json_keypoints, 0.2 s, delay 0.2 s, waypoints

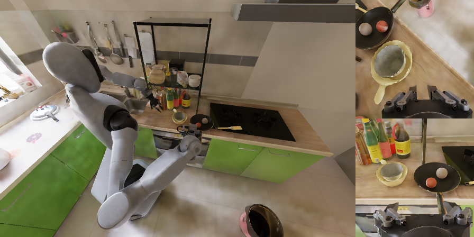R 294 -444 208, 74 31 -60, 38 -92 0, 90. L 431 -78 128, 14 -52 -84, -91 27 -32, 22. Camera -219 -652 861, 61 38 -69, 52 -85 0
{"right": {"points": [204.9, -480.2, 279.8, 273.0, -392.9, 208.1, 315.0, -494.3, 208.6]}, "left": {"points": [414.3, -15.1, 229.3, 412.1, -72.0, 121.6, 450.4, -83.2, 135.0]}}

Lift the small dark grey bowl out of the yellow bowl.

{"left": {"points": [442.3, -76.7, 216.6, 440.7, -130.4, 107.3, 478.0, -141.3, 119.8]}}
